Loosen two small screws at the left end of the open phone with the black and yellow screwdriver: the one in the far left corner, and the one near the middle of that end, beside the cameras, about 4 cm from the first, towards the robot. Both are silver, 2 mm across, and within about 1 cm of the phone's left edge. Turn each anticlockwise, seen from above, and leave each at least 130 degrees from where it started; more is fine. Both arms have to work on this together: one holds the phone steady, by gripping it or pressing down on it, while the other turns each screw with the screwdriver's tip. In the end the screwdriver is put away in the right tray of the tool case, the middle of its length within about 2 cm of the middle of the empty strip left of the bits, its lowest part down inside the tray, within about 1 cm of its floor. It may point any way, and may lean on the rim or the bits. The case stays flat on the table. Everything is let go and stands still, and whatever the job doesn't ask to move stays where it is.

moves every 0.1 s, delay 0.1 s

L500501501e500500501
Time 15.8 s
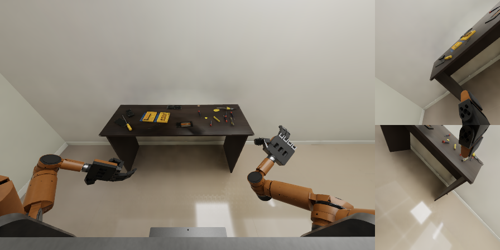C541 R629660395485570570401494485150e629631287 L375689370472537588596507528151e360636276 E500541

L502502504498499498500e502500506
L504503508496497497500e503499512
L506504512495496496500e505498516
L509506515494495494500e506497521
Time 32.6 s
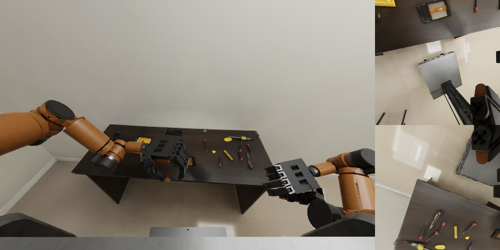C541 R604665314487599505592513462037e642638273 L485637319519586454592500538043e375572345 E500541

B521495502
B521495503
B521495503
B521496503
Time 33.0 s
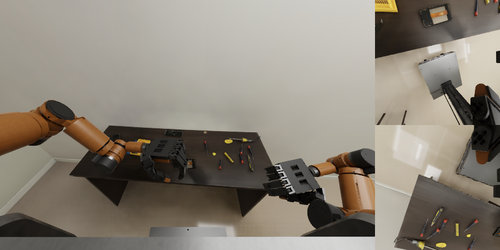C541 R604664314487599505591513461037e641637272 L485636321519586453593500537043e375571348 E500541

B521496503
B521496503
B521496502
B521496503
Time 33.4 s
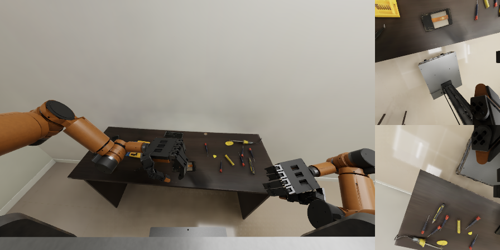C541 R604664311488599505591513461037e641636269 L485636318519586453593500536043e375571346 E500541

B521496503
B521495503
B521495503
B521495502
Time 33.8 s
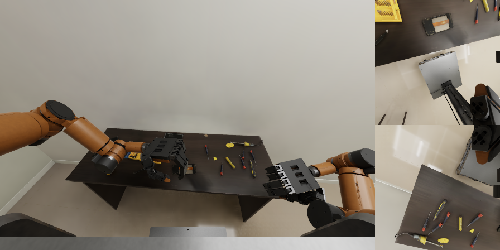C541 R604663318487599505591514461037e641636276 L485635324519586453593500537043e374570351 E500541

B521496502
B521496502
B521496503
B521496503
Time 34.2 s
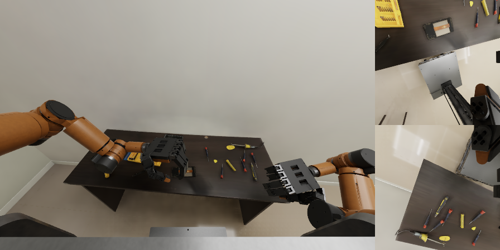C541 R604669315488599505591513460037e641642273 L484641322518586453593500536043e375577350 E500541

B521496503
B521496503
B521495503
B521495502
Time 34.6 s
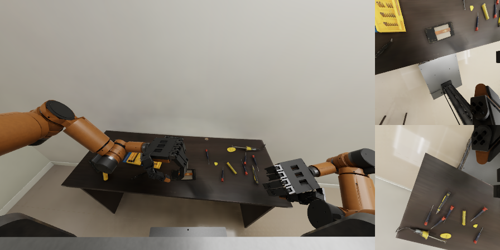C541 R604665314487599505591513462037e642637272 L485637319519586454593500538043e375572346 E500541

B521495502
B521496503
B521496503
B521496503
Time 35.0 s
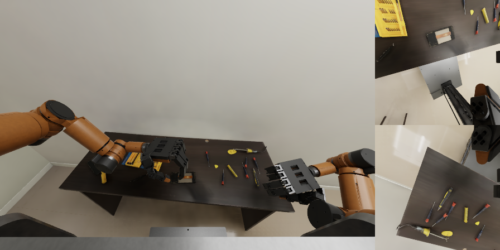C542 R607664313487599505592514462037e645637272 L488636318519586454592500538043e378571344 E500541

B521496503
B521496502
B521496502
B521495503
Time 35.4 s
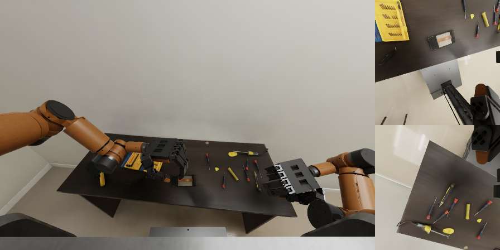C541 R605662319487599505592514463037e643635278 L486634324520586454592500539043e375569349 E500541

B521495503
B521495503
B521496503
B521496503
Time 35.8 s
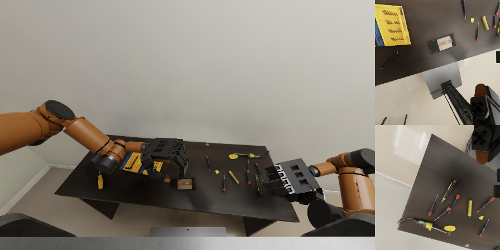C541 R601664313487599505591513461037e638637271 L482636319519586453593500537043e371571346 E500541

B521496503
B521496502
B521496503
B521496503
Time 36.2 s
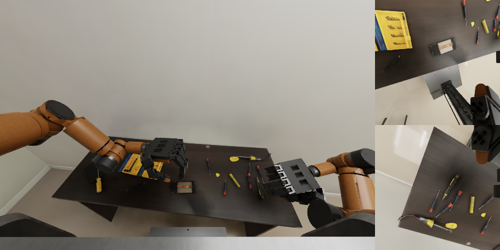C541 R603665313487599505591514461037e641637271 L484637319519586453593500537043e374572347 E500541

B521495502
B521495502
B521495503
B521496503
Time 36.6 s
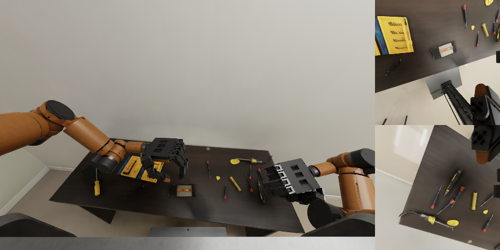C542 R606666313487599505591514461037e643638271 L487638319519586453593500537043e376573347 E500541

B521496503
B521496503
B521496503
B521496502
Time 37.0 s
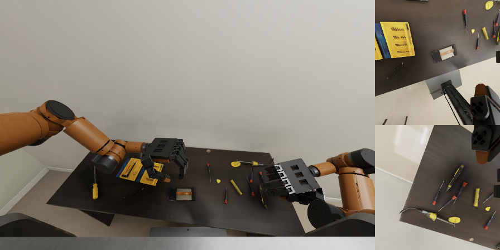C541 R603664314487599505591513461037e641637272 L484636320519586453593500537043e374571347 E500541

B521496502
B521495503
B521495503
B521495503
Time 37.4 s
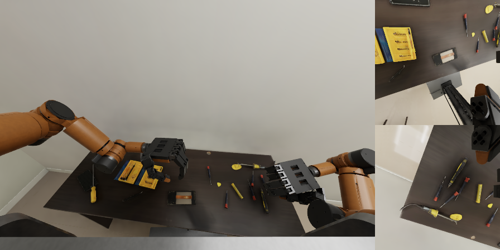C541 R607664313487599505592514462037e644636271 L487636318519586454593500538043e377571344 E500541

B517496502
B512497501
B507498501
hold
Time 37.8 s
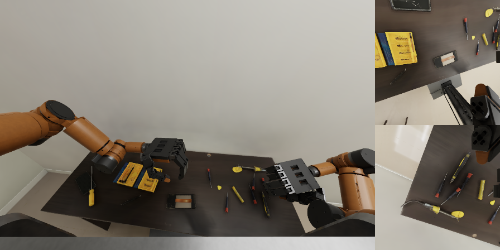C542 R606663307487599505591514461037e644635265 L487634314519586453593500537043e377570341 E500541

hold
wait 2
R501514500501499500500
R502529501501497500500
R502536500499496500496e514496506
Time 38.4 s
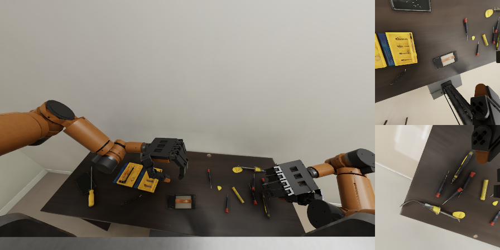C541 R605670312487599506592514463037e642637271 L485637319519586453593500537043e375572346 E500541

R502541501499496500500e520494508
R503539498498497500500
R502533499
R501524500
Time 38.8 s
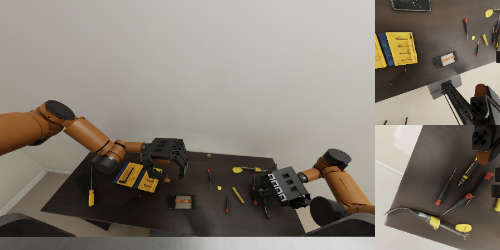C541 R606686313487599505593514467032e647635275 L485637319519586453593500537043e375572346 E500541

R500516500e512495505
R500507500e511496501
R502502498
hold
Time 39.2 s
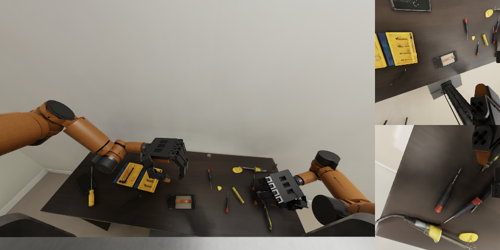C541 R606692313487599505593514467032e650634277 L485637319519586453593500537043e375572346 E500541

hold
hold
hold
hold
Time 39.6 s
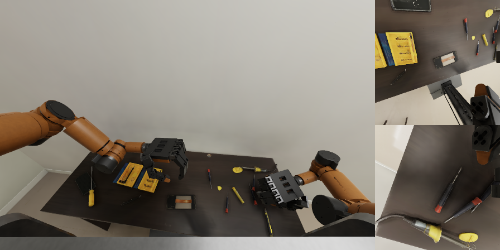C541 R606692313487599505593514467032e650634277 L485637319519586453593500537043e375572346 E500541

R496497489500498500500
R493494478
R490497471500496500500
R489499467500493500500e503499475
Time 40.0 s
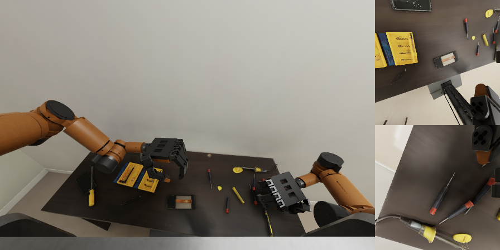C541 R604691307487599504594514470032e649635272 L485637319519586453593500537043e375572346 E500541

R490501470500494500505e507497478
R492504472500495499505
R494504480500497500500
R496503486500498500500
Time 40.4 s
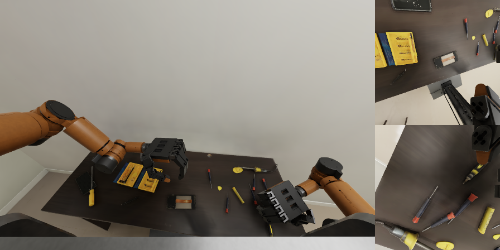C541 R600691295486599504596514477037e649635263 L485637319519586453593500537043e375572346 E500541

R498502493e506497496
Re507497500
hold
hold
